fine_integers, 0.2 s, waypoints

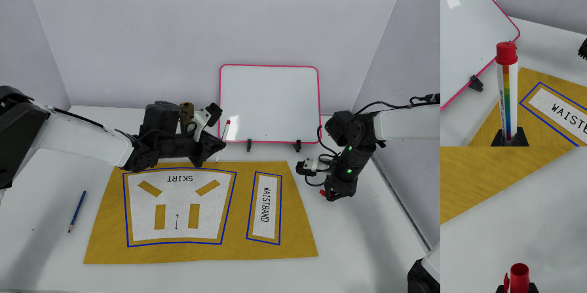R 291 -328 49, 7 5 -100, 88 -47 4, 14. L 380 -28 152, 44 -84 -33, -89 -46 0, 9. Camera -178 16 620, 76 -6 -65, -5 -100 4
29144,-32780,4870,-26860,-16178,-1352,1376,38046,-2844,15189,18539,-11191,13133,883

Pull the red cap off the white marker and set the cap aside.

27596,-33763,2093,-27075,-15990,-62,0,38533,-2973,13864,18761,-11019,13181,0
